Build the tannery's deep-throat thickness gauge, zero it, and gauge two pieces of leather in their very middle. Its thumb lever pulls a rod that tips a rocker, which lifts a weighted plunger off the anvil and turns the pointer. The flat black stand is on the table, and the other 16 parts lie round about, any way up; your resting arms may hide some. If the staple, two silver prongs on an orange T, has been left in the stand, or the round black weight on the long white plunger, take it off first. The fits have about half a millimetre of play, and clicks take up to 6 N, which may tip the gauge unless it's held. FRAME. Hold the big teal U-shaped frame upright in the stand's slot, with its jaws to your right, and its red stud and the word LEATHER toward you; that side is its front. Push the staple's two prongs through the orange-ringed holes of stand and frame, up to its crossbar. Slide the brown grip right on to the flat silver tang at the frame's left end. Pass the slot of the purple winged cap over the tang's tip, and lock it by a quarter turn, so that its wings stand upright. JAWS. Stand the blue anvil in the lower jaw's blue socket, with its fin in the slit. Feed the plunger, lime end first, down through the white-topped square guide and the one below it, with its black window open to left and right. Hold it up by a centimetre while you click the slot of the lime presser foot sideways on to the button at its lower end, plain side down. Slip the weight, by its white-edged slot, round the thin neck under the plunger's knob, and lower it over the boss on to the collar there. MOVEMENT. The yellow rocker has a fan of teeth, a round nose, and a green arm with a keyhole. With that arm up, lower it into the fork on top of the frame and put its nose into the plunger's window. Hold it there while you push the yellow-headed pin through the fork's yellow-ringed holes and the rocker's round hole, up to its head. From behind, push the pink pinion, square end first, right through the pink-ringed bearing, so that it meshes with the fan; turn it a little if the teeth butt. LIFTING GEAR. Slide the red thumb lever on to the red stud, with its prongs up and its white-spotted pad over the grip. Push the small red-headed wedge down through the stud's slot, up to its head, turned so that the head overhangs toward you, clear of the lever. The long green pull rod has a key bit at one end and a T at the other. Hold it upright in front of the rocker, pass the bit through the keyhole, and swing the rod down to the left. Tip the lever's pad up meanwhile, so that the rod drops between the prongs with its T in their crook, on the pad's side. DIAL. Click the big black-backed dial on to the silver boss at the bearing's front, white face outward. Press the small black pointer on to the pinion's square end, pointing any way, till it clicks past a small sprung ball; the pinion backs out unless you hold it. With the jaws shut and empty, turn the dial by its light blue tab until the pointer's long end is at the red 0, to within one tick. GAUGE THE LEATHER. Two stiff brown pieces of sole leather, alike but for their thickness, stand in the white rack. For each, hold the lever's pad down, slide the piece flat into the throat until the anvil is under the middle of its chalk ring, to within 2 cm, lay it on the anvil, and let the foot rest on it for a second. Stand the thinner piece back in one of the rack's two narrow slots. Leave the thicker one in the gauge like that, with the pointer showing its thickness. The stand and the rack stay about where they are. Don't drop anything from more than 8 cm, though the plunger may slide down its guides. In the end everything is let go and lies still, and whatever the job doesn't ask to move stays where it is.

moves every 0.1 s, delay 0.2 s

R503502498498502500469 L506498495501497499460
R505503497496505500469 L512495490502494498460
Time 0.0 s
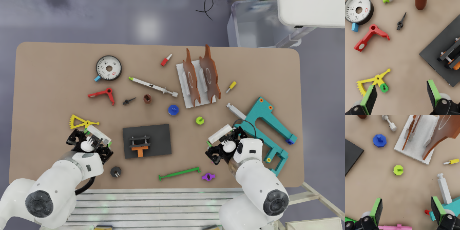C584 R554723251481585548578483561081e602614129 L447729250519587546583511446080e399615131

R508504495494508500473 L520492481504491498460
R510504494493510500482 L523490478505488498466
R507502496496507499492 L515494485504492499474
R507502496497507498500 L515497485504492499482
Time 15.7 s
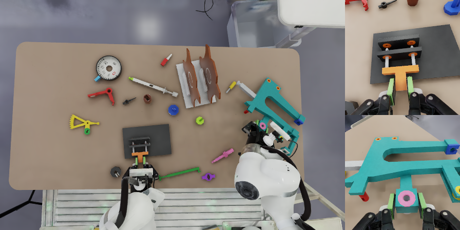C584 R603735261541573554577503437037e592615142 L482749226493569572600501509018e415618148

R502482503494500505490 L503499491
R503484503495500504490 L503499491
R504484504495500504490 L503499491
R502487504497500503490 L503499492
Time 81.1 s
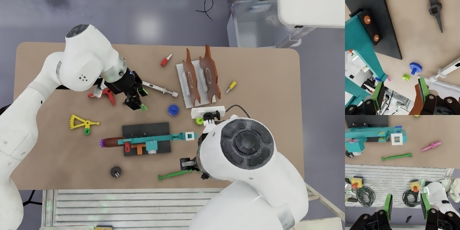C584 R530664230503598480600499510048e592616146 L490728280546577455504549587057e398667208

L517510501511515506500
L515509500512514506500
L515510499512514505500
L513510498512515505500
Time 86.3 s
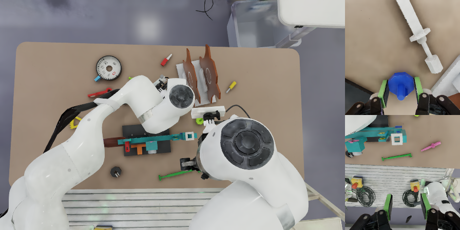C584 R530664230503598480600499510048e592616146 L516755276499600500569501572042e424665203

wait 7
R499500504499500503508 L500491500
R498500507498499506508 L500482500
R497500512497498511506 L499475499498500496490
R496500515496497513500 L498475497495499491490
R495499518495497516500 L493475497492499487490
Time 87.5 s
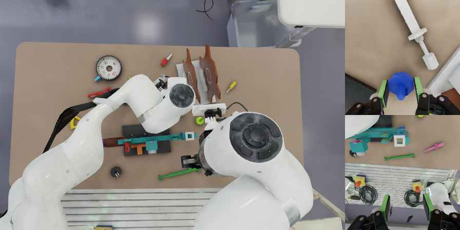C584 R529664232495597478599508512056e593616148 L516748276501600499569500572042e421664203

R494499519495497517500 L492472497491499485490
R493499520495497518500 L494467495491499484490
R493499519494496518500 L495466494491499484490
R493499520494496518500 L493468494490499483490
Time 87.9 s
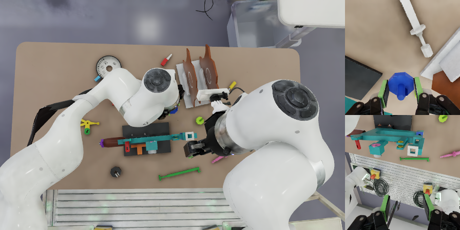C584 R527664239475593471595529514056e595617153 L514738276519597489567495574042e412661204

R494499521494496518500 L493468495490499483490
R494498520495496518500 L494467496491499483490
R493498519495496518500 L495467495491499484490
R494498520494496518500 L495466494490499483490
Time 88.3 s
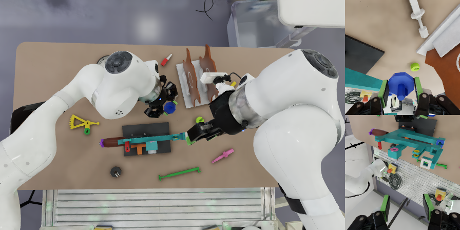C584 R524664249451578461580558516056e600621165 L511722275545586476563489577042e397660204

R494498520494496518500 L494467495490499483490
R494498520494496518500 L494468495490498483490
R494498519495496518500 L494467494491499484490
R494498520495496518500 L495466494491499483490
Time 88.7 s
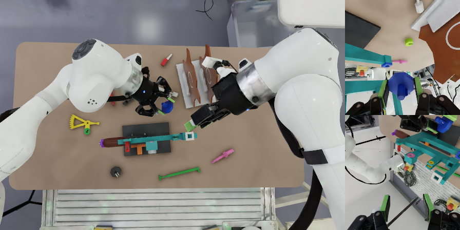C584 R522664257435559453561578514056e605628178 L508708274565568466557485581042e386663205

R494498520494496518500 L495466496490499483490
R494498519494495518500 L495467495490499483490
R495499519495495517500 L496467495491499484490
R494499516496497513500 L497466494491498484490
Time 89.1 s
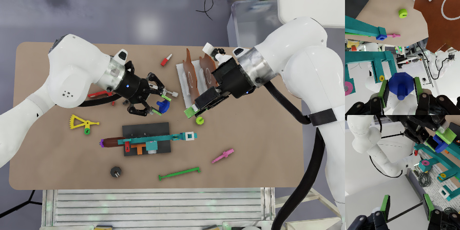C584 R520663265425536445537592510056e608639190 L505693273580544460551483584042e377668205

R493499512496497511500 L498466494490498483490
R490499504498498506500 L499467493490498483490
R488503499 L501468494491499484490
R491502497 L502480495495499491490
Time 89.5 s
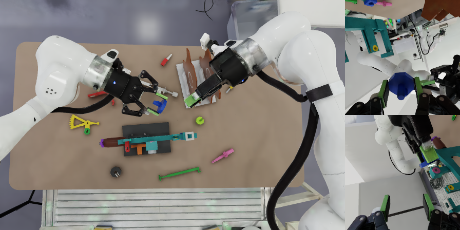C584 R517663270422520440520598506056e609649198 L503678271589518458545483588042e371674205

R496501498 L505484495496499492490
R501502501 L507483494495499491490
R500503501 L507483493494499490490
R499502500 L509493494495499493490
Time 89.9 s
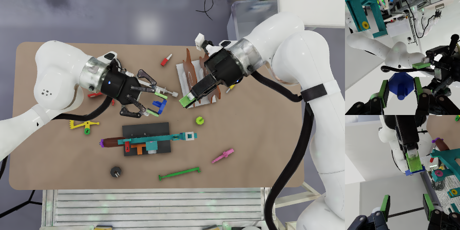C584 R515663270422521441521598507056e608650199 L504668269591501458541484590042e368679205

L510496495496499494490
L510498495497500495490
L509498496498500496490
L507498497498500497490
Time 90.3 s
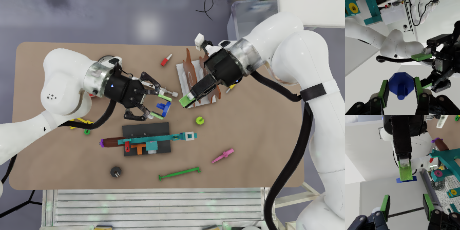C584 R515664270422521440521598507056e608650199 L508666267591491459539485591042e367683205

L507498496498499497490
L508499496498499497490
L509500496498499497490e502497500
L505500497e502495500
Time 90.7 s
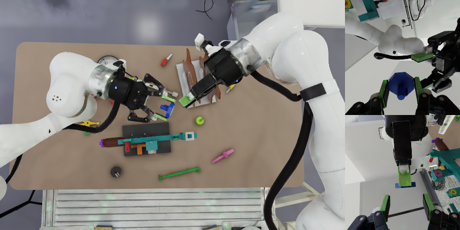C584 R515664270422521440521598506056e608650199 L510665266591486460538485591042e368685206

L503501499
hold
L502502499
L502502499
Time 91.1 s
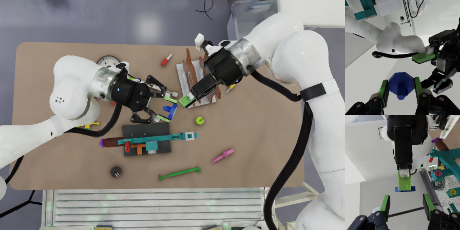C584 R515664270422521440521598506056e608650199 L511665266591484461537485592042e368685206

L502502499
L502501500
hold
hold
hold
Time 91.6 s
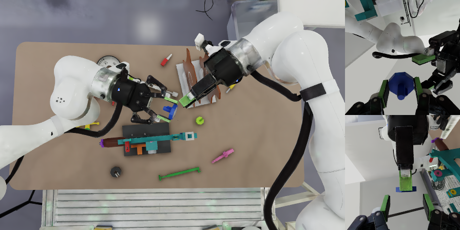C584 R515664270422521440521598506056e608650199 L511665266591484461537486592042e368685206

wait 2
R494502495
R490504491500500501500
R489503491
R493501494
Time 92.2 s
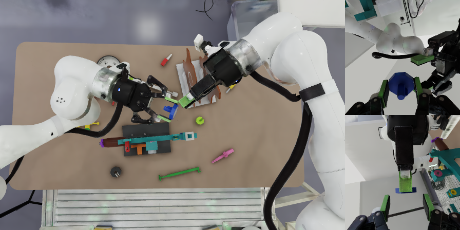C584 R513665268423520440521598507056e608649199 L511665266591484461537486592042e368684206

R495500495
R493502495
R493502495
R495500496
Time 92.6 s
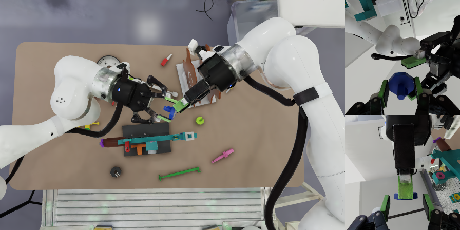C584 R510666266423520440520598507056e608647197 L511665266591484461537486592042e368684206

R495500495
R494501495
R497501497
hold
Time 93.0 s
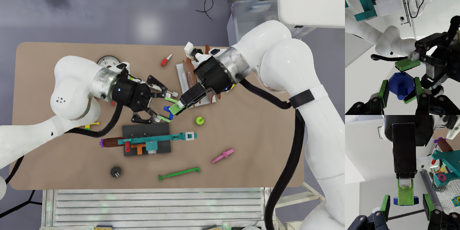C584 R508666264423520440520598507056e608646196 L511665266591484461537486592042e368684206

R501499500501500501460
R500499499501500501460
R499499499500500500460
R500500499500500500460
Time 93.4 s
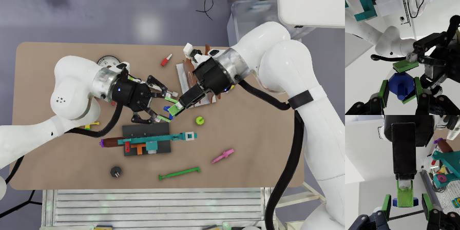C584 R508666264422520440520598507048e608646196 L511665266591484461537486592042e368684206

R500500500500500500460
R500500500500500500460
R500500500500500500460
hold
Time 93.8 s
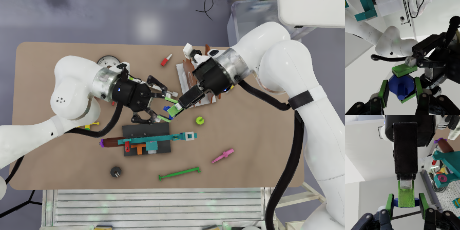C584 R508666264422520440520598507043e608645196 L511665266591484461537486592042e368684206

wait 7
L500500500500500500514
L500500500500500500511
L500500500500500500511
L500501499500501500506
L500501498
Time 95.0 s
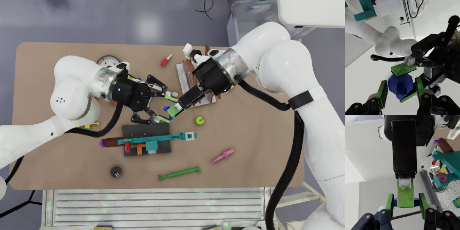C584 R508666264422520440520598507043e608645196 L511665266591484461537486592050e368684206

hold
hold
hold
hold
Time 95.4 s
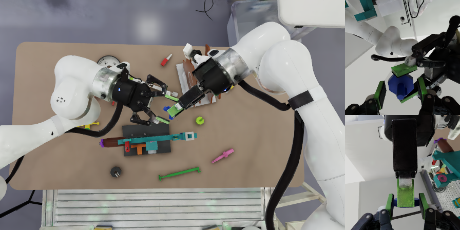C584 R508666264422520440520598507043e608645196 L511665266590484460538486592053e368685206

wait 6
R504494503497501499490 L491502504
R507488506495503498490 L482503508
R514480510492506498490 L478502509501500502500
R516476511490508497490 L482500507502500504500
R518477510490508496490 L488493506504500509500
R518482508491508496490 L487488507505500513500e503464493
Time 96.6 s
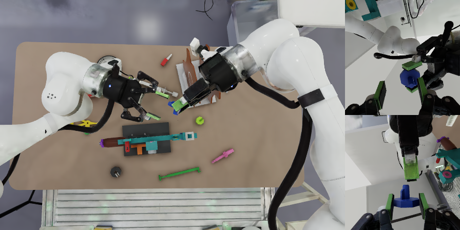C584 R512659268418516444523597494043e610644195 L504666269591487460538485591053e366682204

R519494502491508497490 L483483508507500517500e506456490
R522504498491508497490 L481482508508500518500
R522517492490510496490 L479488510508500518500
R520523490489513495490 L477494512507501517500
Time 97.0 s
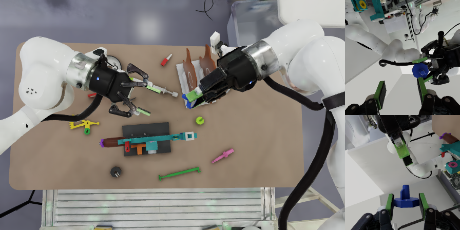C584 R521655270414514452527594479043e614638189 L497659272591511461541485590053e367669201

R517529486489514495490 L476501513507501517500
R516529485489514495490 L476504513508500517500
R508518491494509497490 L487503508505500510500
R507518491494509497490 L488508506505500510500
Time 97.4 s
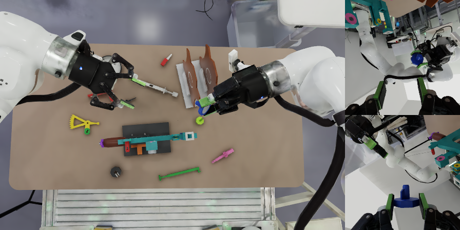C584 R528664267408513464528588461043e617629178 L487659276586535462544486589053e371660199

R509522491490512496490 L486518508506500514500
R514532486488516496490 L484518508507500516500
R514531485489516496490 L488512505506501513500
R510528487490516496490 L494513504504501509500
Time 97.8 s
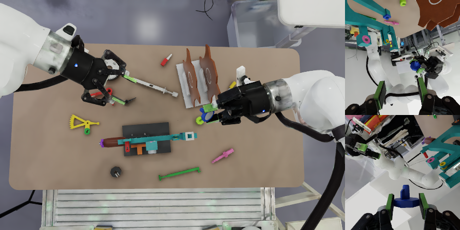C584 R534674262403514480523579443043e613622166 L480664279576556467547488587053e376655198

R511528487490516496490 L496511504503500506500
R512528487489516497490 L498504502502500503500
R512528487489516497490
R510528488489516497490
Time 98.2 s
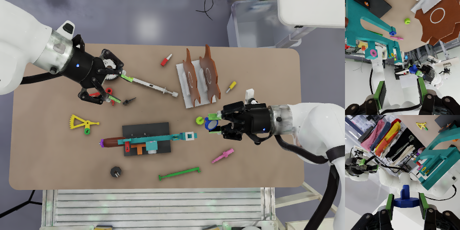C584 R538686257402518499513567427043e603617153 L478669281570565469549489587053e379652197

R510528488489516497490
R509527489489515498490
R509527489489515498490
R508527489489516498490
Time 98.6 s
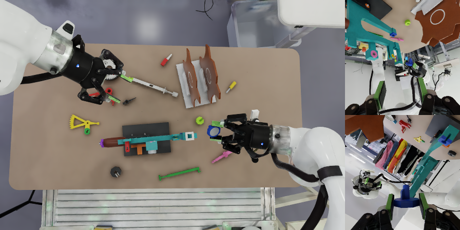C584 R541696253404522516499555417043e595615143 L478669280569565469549489587053e379652197

R506527488489516498490
R503527488489515499490
R502528490489515499490
R499527491488515499490
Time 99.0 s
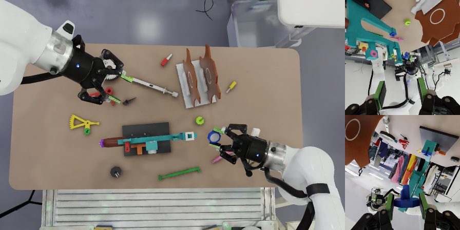C584 R544707249410528532481540411043e586616134 L478669280569565469549489587053e379652197

R494526491488515499490
R487520494488515499490
R483516497489514499490
R478511500488514499490
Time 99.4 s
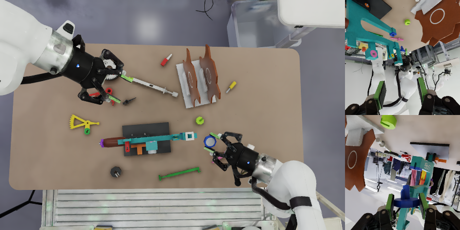C584 R542718245418535545462524411043e581617127 L478669280569565469549489587053e379652197

R478509502487514500490
R479507504488513499490
R482506505489512499490
R491505504494507500490
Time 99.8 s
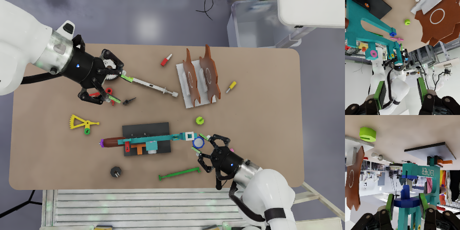C584 R531722245428545553443506418043e578618122 L478669280569565469549489587053e379652197

R493504505497503500490
R496504507498503500490
R492503508498503499490
R493501506
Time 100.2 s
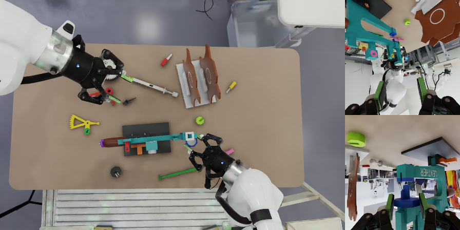C584 R526724247432549555437500422043e578618124 L478669280569565469549489587053e379652197

R497502504
R499502505
R498502506
R497502506
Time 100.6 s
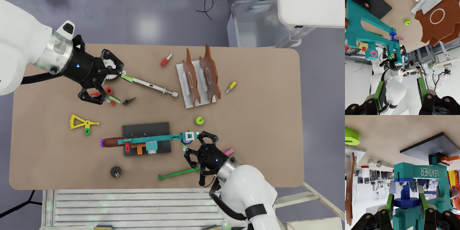C584 R523724249433550555437500423043e579618128 L478669280569565469549489587053e379652197

R498502505
R501502503
R503502501
R503502500
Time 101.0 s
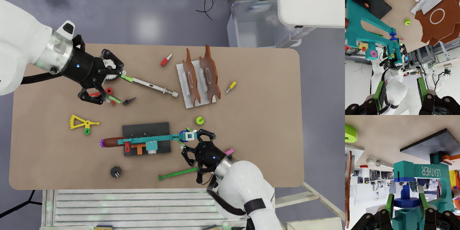C584 R521724251433550555436500423043e580617131 L478669280569565469549489587053e379652197

R503502500
R503502500
R502501500
hold
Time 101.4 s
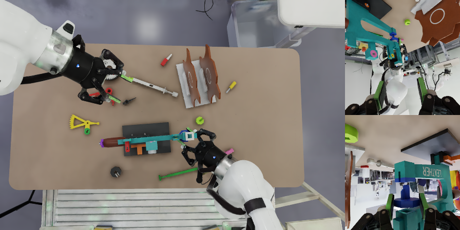C584 R522724251433550555436500423043e580617131 L478669280569565469549489587053e379652197

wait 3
R501502500
R501503500501501500490
R500506501
R499507500
R500508501
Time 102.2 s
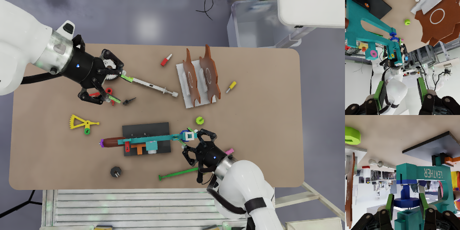C584 R522725251434549557435501424043e580617132 L478669280569565469549489587053e379652197

R500507502
R500508501
R500507501
R500505501
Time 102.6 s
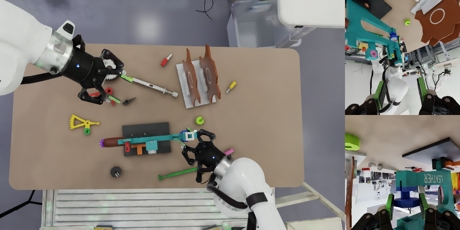C584 R522728251434549556436501424043e581617136 L478669280569565469549489587053e379652197

R500505501
R500506501
R500505501
R500502501
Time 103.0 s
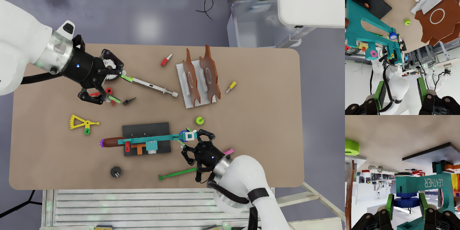C584 R522730251434549556436501424043e582617138 L478669280569565469549489587053e379652197

hold
hold
hold
R500501500500500500514
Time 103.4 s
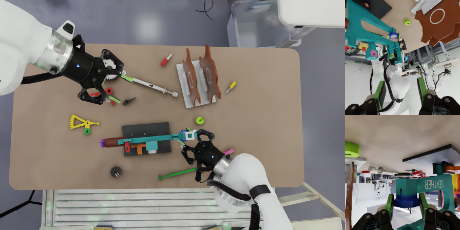C584 R522731251434549557435501424043e584617140 L478669280569565469549489587053e379652197

R500501500500500500511
R500501500499500500511
R500500500499500500505
hold
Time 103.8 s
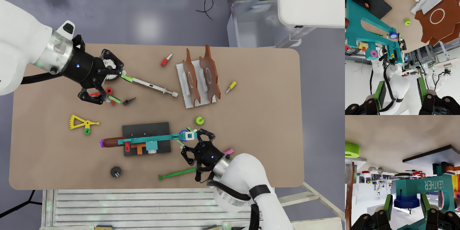C584 R522731251434550557435501424054e584617141 L478669280569565469549489587053e379652197

hold
hold
hold
hold
